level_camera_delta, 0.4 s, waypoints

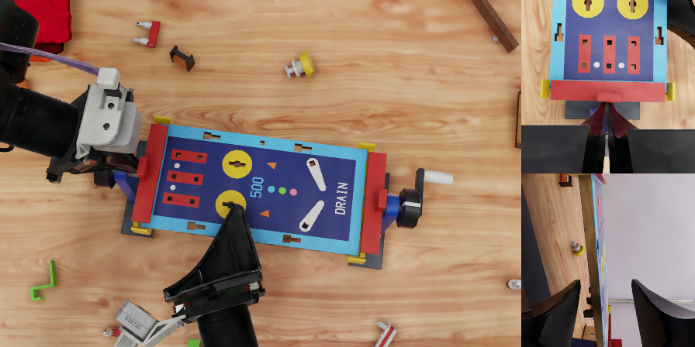R -36 637 98, -28 5 96, 3 -100 6, 54. L -150 624 165, 78 61 -14, -12 -8 -99, 0. Camera 755, 0 97 24, 100 0 0

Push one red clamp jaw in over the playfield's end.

R519479451498502498501 L505495502501501496500
